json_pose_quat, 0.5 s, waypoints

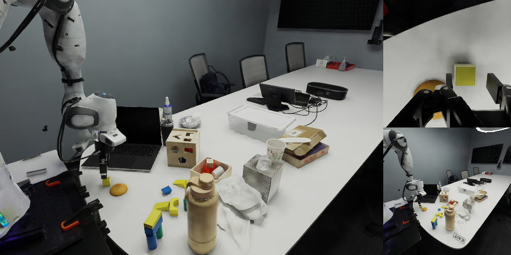R 318 182 64, -16 8 -98, 42 91 0, 49. Camera 118 -644 648, 57 69 -44, 77 -64 -1
{"arm": {"position": [0.318, 0.182, 0.064], "rotation": [0.085, -0.215, -0.973, -0.021], "gripper": 0.049}}

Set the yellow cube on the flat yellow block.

{"arm": {"position": [0.318, 0.182, 0.023], "rotation": [0.083, -0.215, -0.973, -0.018]}}
